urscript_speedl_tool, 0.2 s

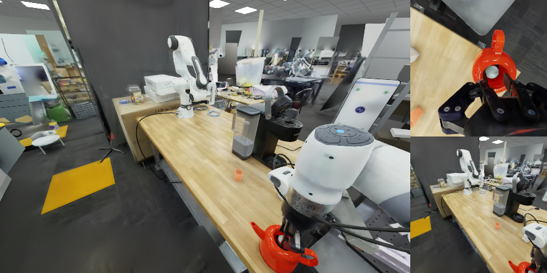R 232 448 189, 2 100 -1, -40 0 -92, 37. Camera 545, 0 50 86, 100 0 0

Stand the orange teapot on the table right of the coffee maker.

speedl(in_tool([0.089, 0.004, -0.068, -0.02, -0.01, 0.02]), a=5)
rq_move(147)
